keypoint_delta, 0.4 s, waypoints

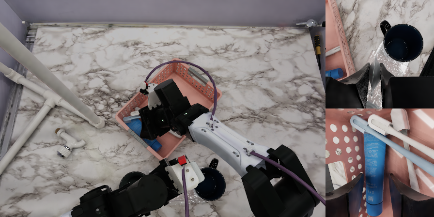R -52 727 187, -68 73 12, 65 51 56, 41. L 48 603 41, 75 50 43, 50 0 -87, 15. Camera 756, 0 94 34, 100 0 0

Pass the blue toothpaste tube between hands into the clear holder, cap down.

R502502498499500497505504502 L498507498489505513505505487
